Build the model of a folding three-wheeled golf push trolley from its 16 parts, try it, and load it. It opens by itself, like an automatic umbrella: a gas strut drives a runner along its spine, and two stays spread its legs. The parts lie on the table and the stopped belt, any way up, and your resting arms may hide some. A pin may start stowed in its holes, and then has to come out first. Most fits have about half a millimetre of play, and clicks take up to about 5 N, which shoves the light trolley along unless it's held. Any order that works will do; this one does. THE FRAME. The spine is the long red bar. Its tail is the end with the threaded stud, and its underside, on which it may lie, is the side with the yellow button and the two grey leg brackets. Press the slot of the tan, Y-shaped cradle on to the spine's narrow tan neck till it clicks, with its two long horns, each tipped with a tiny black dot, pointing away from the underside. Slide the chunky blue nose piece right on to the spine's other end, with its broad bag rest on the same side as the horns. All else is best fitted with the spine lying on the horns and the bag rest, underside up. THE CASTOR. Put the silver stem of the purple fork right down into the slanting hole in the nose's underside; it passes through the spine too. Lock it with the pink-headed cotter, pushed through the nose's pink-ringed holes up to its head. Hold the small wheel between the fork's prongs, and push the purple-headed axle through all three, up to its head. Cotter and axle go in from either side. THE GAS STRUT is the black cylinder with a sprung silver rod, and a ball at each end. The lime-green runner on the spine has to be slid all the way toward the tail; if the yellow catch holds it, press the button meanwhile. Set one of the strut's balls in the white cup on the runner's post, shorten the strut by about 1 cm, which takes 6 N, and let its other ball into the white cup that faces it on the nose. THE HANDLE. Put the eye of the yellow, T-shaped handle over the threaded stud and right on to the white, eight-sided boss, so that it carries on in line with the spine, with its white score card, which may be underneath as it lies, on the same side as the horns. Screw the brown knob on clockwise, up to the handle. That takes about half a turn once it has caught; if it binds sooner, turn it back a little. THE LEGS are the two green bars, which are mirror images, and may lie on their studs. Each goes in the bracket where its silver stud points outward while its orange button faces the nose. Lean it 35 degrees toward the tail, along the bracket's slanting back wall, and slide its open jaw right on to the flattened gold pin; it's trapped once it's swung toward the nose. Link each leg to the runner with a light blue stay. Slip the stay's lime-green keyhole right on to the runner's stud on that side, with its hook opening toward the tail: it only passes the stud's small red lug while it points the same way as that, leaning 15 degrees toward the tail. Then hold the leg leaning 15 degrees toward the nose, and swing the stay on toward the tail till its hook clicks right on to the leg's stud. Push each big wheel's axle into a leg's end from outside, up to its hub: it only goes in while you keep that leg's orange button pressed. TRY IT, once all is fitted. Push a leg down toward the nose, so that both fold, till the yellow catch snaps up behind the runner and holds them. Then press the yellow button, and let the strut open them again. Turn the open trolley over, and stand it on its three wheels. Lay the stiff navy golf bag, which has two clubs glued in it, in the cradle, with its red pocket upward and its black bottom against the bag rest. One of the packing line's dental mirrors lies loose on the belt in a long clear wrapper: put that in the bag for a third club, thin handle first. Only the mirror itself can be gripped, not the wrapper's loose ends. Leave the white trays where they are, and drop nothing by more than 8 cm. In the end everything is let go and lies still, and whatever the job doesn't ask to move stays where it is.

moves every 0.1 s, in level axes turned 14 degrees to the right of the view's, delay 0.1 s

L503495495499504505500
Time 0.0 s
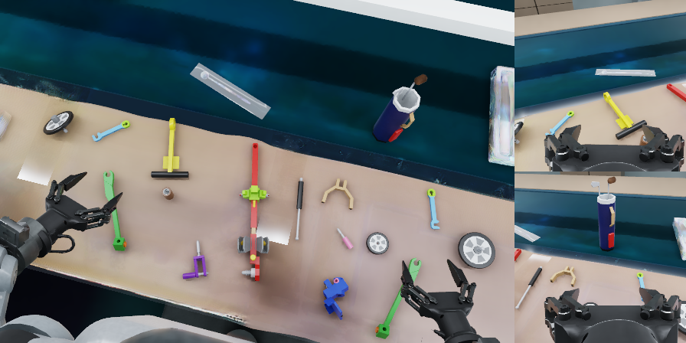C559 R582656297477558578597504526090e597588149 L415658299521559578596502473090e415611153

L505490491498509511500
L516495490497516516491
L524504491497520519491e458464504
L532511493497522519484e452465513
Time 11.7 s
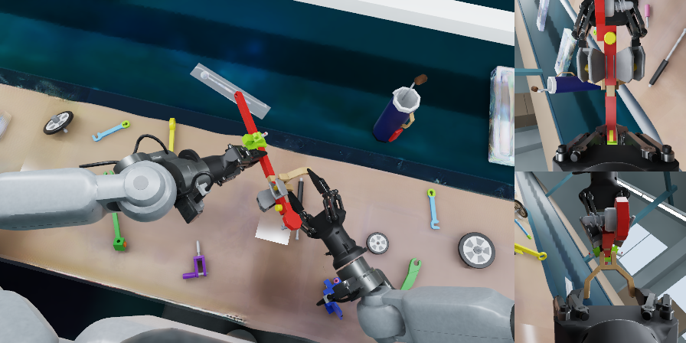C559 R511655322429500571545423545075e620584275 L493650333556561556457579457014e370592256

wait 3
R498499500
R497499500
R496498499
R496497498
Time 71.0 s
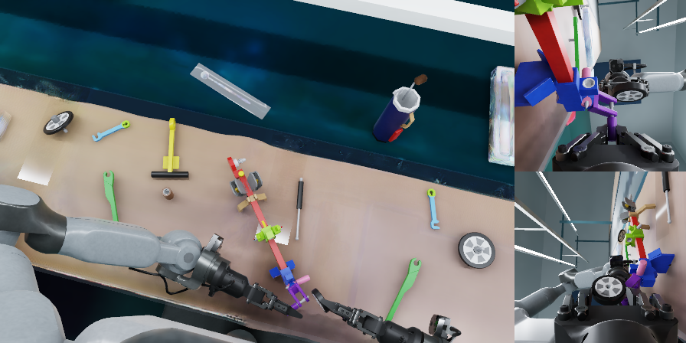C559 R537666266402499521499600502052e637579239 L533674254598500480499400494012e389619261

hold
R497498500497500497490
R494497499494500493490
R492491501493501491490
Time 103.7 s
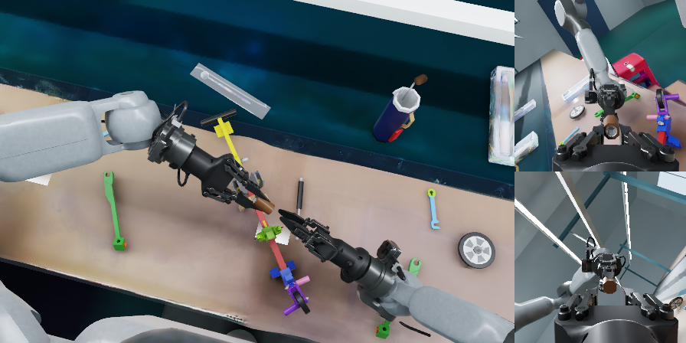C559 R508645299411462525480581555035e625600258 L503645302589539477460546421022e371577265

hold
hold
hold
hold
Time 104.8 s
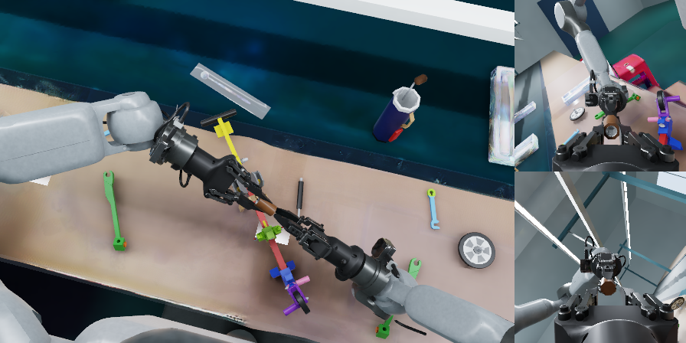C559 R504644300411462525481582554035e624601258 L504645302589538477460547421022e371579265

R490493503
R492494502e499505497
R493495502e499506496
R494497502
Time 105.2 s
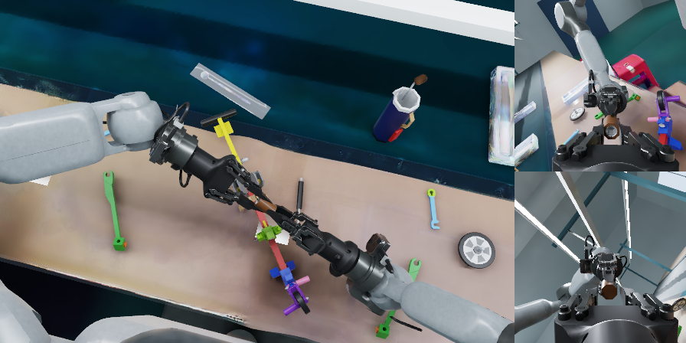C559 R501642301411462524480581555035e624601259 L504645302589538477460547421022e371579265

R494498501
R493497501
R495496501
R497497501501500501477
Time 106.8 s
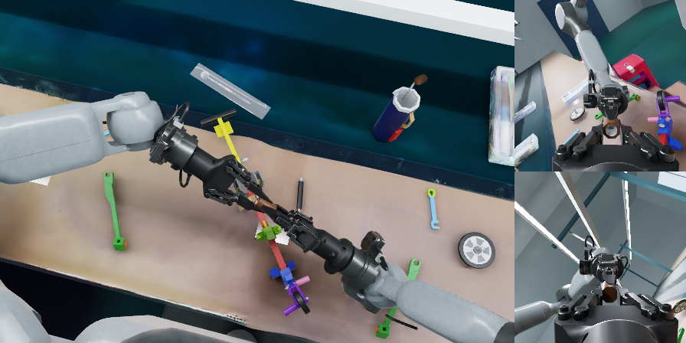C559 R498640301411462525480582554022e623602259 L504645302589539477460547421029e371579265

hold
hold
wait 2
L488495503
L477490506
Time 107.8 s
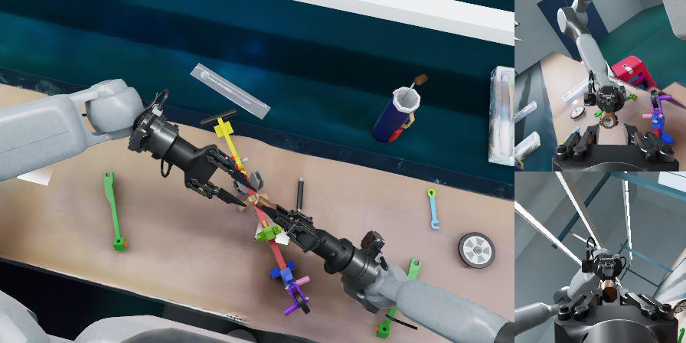C559 R498640301411462525480581554022e623602259 L495641303589538476459546421036e368576260

R525484495511508490490 L496497505505503514500
R527487496517512484490 L502516502506505521500
R527489495518512481490 L511528498506507524495
R527490496519512480490 L513536497506507525495
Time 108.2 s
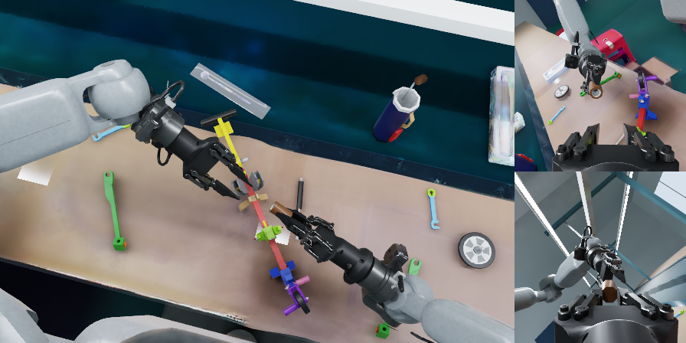C559 R507636299408473530502571570022e632589248 L491645306575562476445538426036e371575265

R526491497519511480490 L514540496506507525495e532506544
R525494497518510480490 L513542497506507526500e539508546
R524495498519508479490 L514541496505507525500
R524496497519506478490 L513542497505507524500
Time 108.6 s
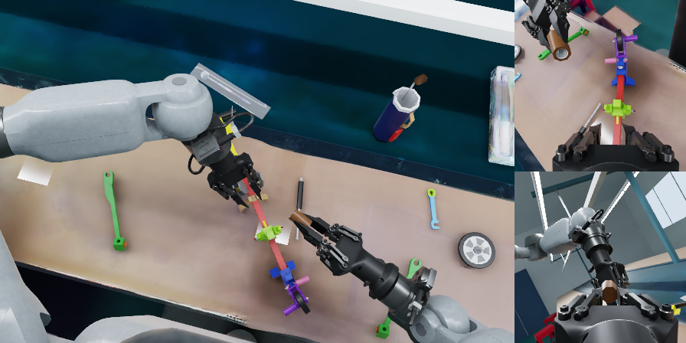C559 R517634297408492538531544585022e639574233 L494663305544587477427519434031e384576282

R524496499519505478490 L509541497504505520500
R523497499518504478490 L507538495503504516500
R522499499518501477490 L503529496501502510500e526513514
R521499498518500476490 L503521495500501504500e513513505
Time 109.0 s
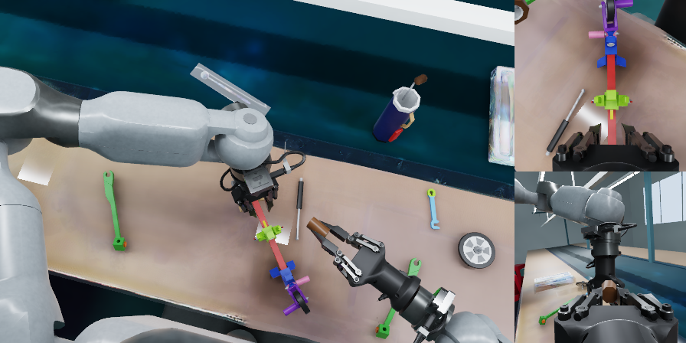C559 R525635296410512542543507590022e640563216 L497678304518596480420502440031e402577296

R522500500517498476490 L501511499
R520500499516496477490 L501503499
R520501500517494477490
R519502499516493477490
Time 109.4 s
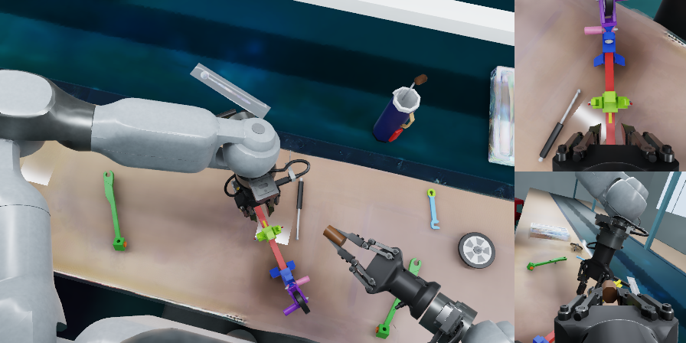C559 R534637294416533543534471589022e637555202 L497682303515597480420501441031e405580298

R519503499515491476490
R518503499515489477490
R518504500514487478490
R518506499513486477490
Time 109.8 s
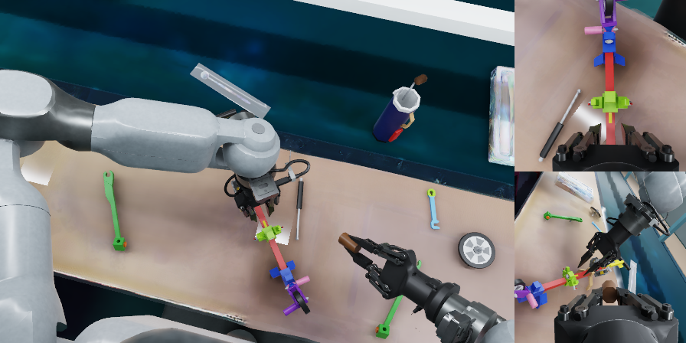C559 R541640293424552539505445583022e634552194 L497682303515597480420501441031e405580298

R517506500512484478490
R516506499511483479490
R516506499511481480490
R516506499510480481490
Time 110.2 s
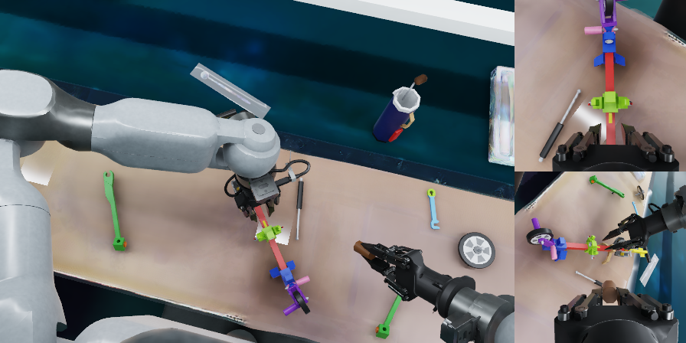C559 R550644292435569532467437570022e634552192 L498682303515597480420501441031e405580298

R518508500509479482490 Le502495502
R520509500508478482490 Le502495502
R521508500506480484490
R520506500505482487490
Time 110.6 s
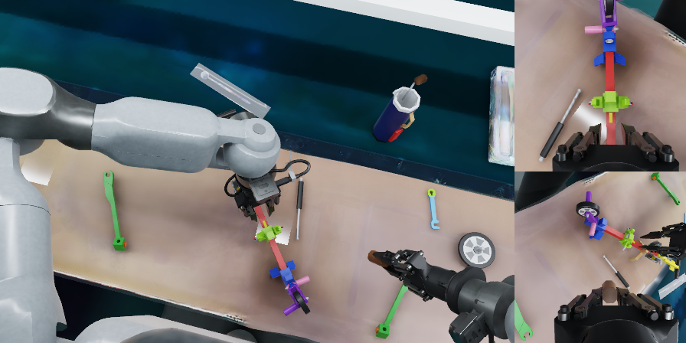C559 R558648291447582522432444547022e635555195 L498682304515597480420501441031e405579298

R520505500503490493490
R519503500501497498490
R513491500504498500490
R506480502508497499490
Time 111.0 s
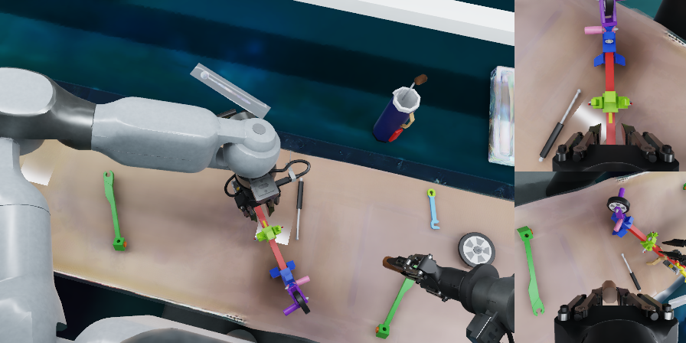C559 R565649290452586519422448534022e635555195 L497682303515597480420501441031e405579298

R497475508516493499490
R491474513523489499490e488496472
R488479514525487499490e489497476
R487484514524487498490
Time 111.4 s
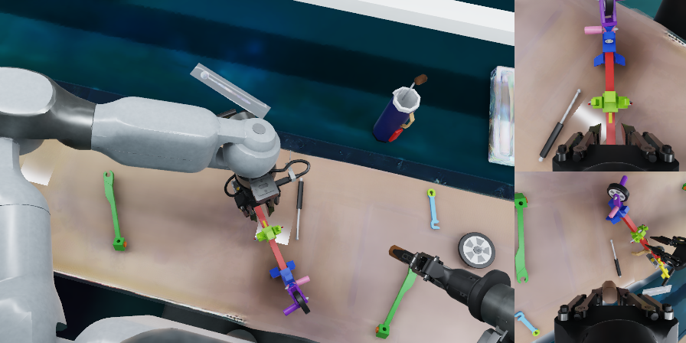C559 R564639295450579535418444509022e631555186 L497682303515597480420501441031e405579298

R486487515524488498490
R484487517525487499490
R483489517524487499490e501497503
R484490518523487499490e505496511
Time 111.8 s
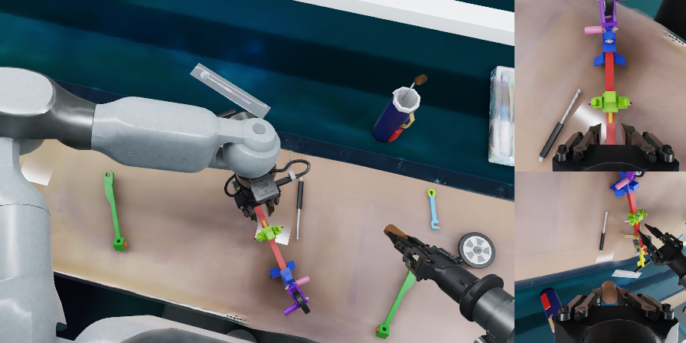C559 R559633303444564552418450473022e630557181 L497682303515597480420501441031e405579298

R484494514522486498490
R484494516523486499490
R483493517523487499490
R484493518523487499490
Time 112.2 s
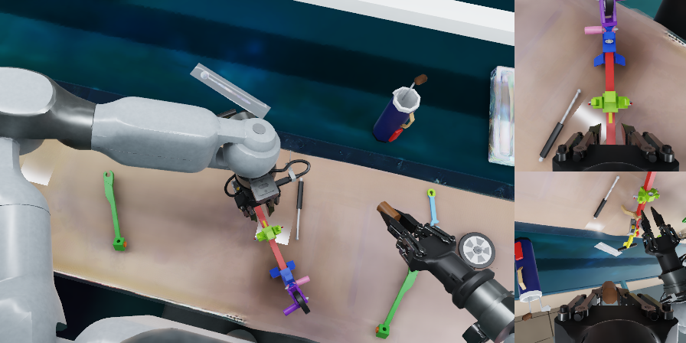C559 R553628310434545560425468442022e632557187 L497682303515597480420501441031e405579298

R482491518524486499490
R482493518524486498490
R478494516524486498490
R476494516523486498490
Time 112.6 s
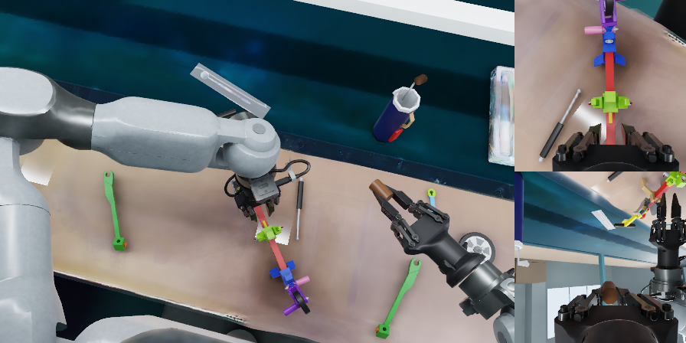C559 R546624318424524560438496422022e637562200 L497682303515597480420501441031e405579298

R475497513520488499490
R474499510517489499490
R475504504510492499490
R477504503505496499490
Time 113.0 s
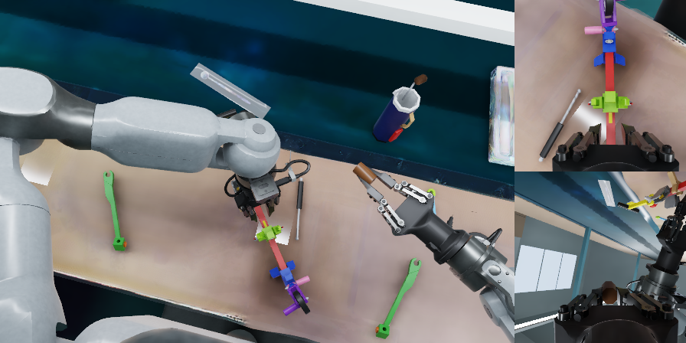C559 R538622323415510552450520415022e640566216 L497682303515597480420501441031e405579298

R486503500
R493501497
R497501498
R498500498
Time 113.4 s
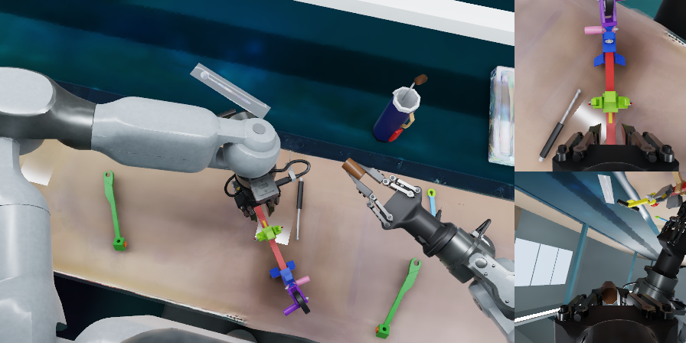C559 R533623324414510551452523415022e640567221 L497682303515597480420501441031e406579298

R498500498
R498500498
R498500499
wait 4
L501507499
L502514498
L502519496
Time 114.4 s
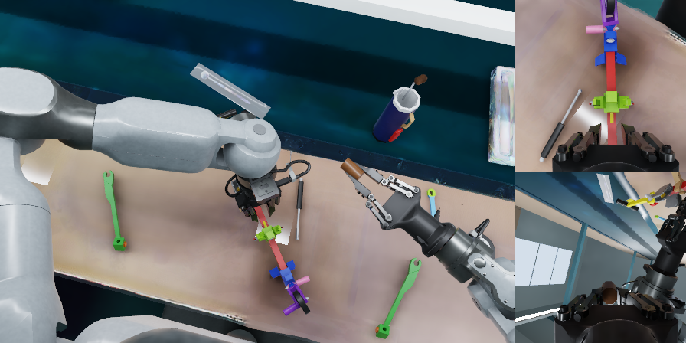C559 R533623323414509550453523415022e640567221 L498684304516597481420501440031e406579298

L502520495
L502518496
L501515496
L501508498499500500477
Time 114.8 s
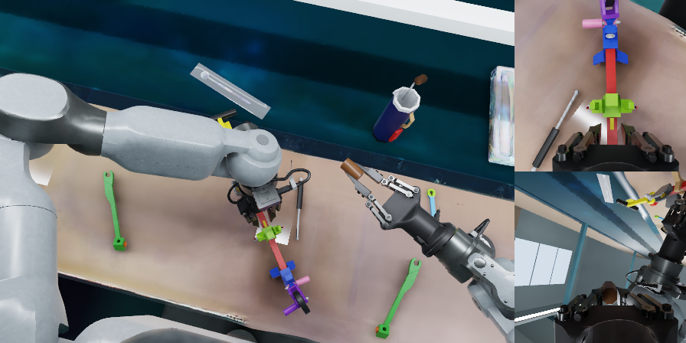C559 R533623323414509550453523415022e640567221 L499691302516597480420501441031e408583298

L500503499499500500477
L500501500500500500485
L500501500500500500494
L500501500500500500494
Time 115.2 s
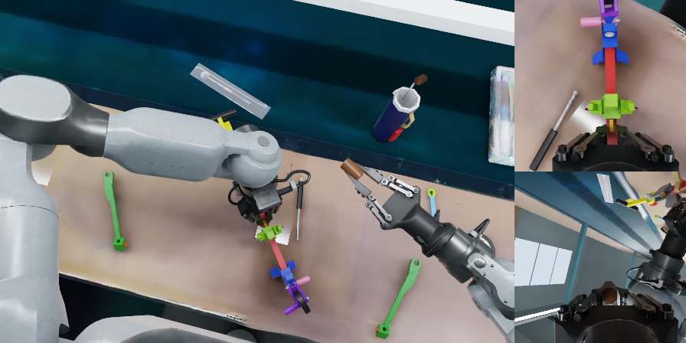C559 R533623323414509550453523415022e640567221 L499692302515597480420500441014e408584298

L500501500500500500494
L500490500
L500480500
L500469501501502499490e490490497
L499464502503504498490e489488496
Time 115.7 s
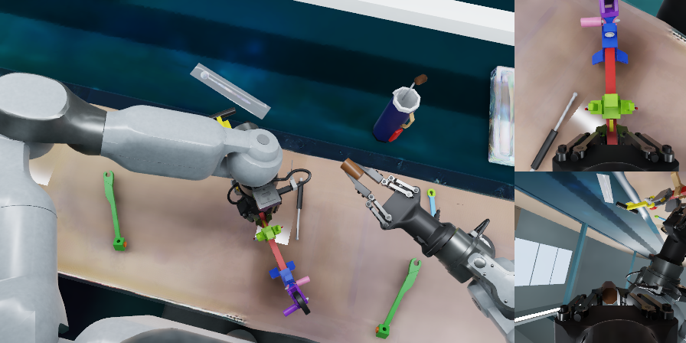C559 R533623323414509550453523415022e640567221 L499688301515597479419500441014e407582298

L491466501507512496490
L483468500511521495490
L476479498513524496490
L474489497513525496490
